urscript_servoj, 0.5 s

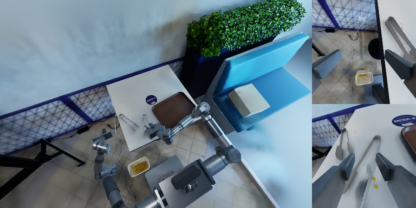R joints 11 94 8 -96 46 91 98, 512 11 89, 79 21 -57, 11 -97 -20, 37. L joints -147 -78 118 -108 -36 116 -42, 611 335 92, 52 -20 -83, -9 -98 17, 76. Camera 103 145 1203, 44 -23 -87, -47 -88 0
servoj([0.1850, 1.6449, 0.1381, -1.6795, 0.8065, 1.5870, 1.7098]) # right
rq_move(136) # right
servoj([-2.5665, -1.3578, 2.0512, -1.8935, -0.6287, 2.0310, -0.7366]) # left
rq_move(13) # left

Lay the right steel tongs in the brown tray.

servoj([0.1087, 1.6371, 0.0641, -1.6937, 0.7297, 1.5487, 1.7617]) # right
rq_move(168) # right
